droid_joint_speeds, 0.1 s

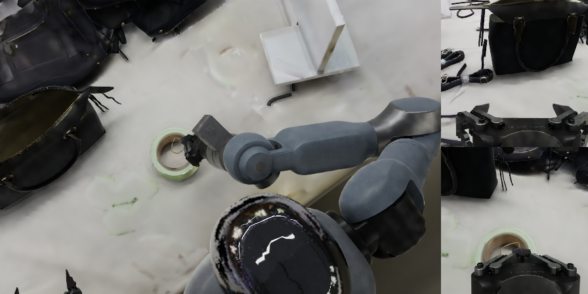R joints -40 47 -23 133 96 -40 78, 385 -75 81, 56 17 -81, 29 -96 -1, 1. L joints 108 -81 -73 -135 -13 33 46, 301 331 112, 79 -22 -57, -26 -96 1, 103. Camera 5 94 1455, 22 -16 -96, -58 -81 0

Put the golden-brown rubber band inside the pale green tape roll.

[0.22, 0.14, -0.14, -0.08, 0.26, -0.01, 0.19, 1.00, 0.00, 0.00, 0.00, 0.00, 0.00, 0.00, 0.00, 0.00]
